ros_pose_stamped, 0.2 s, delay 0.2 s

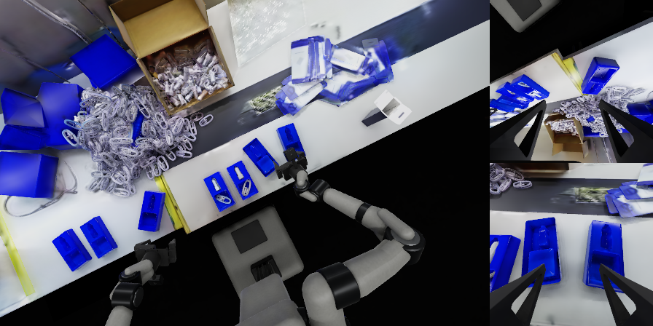R 422 -315 79, 72 7 -70, 7 -100 -2, 88. L 335 254 175, 34 -16 -93, 42 91 0, 89. Camera 380 -109 1079, 10 -5 -99, -44 -90 0
right_pose: {position: {x: 0.4224, y: -0.3151, z: 0.0786}, orientation: {x: -0.920, y: -0.029, z: -0.389, w: 0.023}}
right_gripper: {position: 0.0885}
left_pose: {position: {x: 0.3346, y: 0.2540, z: 0.1751}, orientation: {x: 0.210, y: 0.959, z: -0.041, w: 0.187}}
left_gripper: {position: 0.0888}

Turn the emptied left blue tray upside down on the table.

right_pose: {position: {x: 0.4217, y: -0.3690, z: 0.0789}, orientation: {x: -0.908, y: 0.032, z: -0.418, w: -0.010}}
right_gripper: {position: 0.0900}
left_pose: {position: {x: 0.3346, y: 0.2539, z: 0.1751}, orientation: {x: 0.210, y: 0.959, z: -0.041, w: 0.188}}
left_gripper: {position: 0.0900}
